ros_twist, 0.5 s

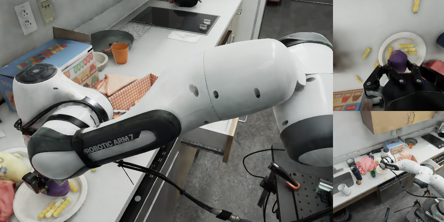R 813 121 237, 19 2 -98, 28 96 7, 58. Camera 446 450 819, 16 -75 -65, -98 -21 0

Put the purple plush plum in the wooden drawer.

twist: {linear: {x: -0.017, y: -0.003, z: 0.082}, angular: {x: 0.00, y: 0.01, z: 0.00}}
gripper: {position: 0.017}
